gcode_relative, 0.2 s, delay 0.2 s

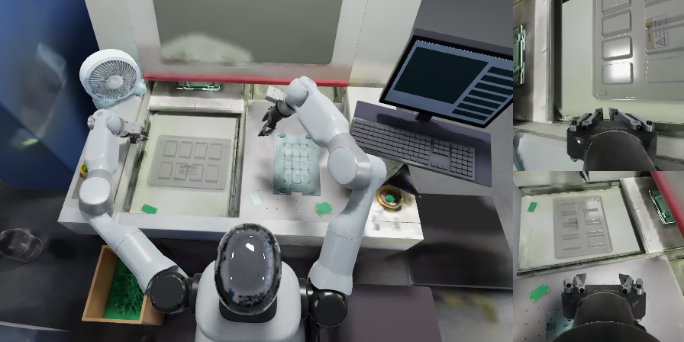R 646 -14 273, 17 42 -89, 97 -21 9, 70. L 694 507 101, 41 -16 -90, -91 3 -42, 15. Camera -104 -18 1301, 47 1 -88, 4 -100 1

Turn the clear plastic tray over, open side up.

T1 G91 G1 X8.8 Y14.0 Z-20.0 A0.3 B-2.3 C-0.6 S51.2
T2 G91 G1 X3.3 Y0.4 Z-3.7 A0.1 B-0.4 C-0.1 S7.3
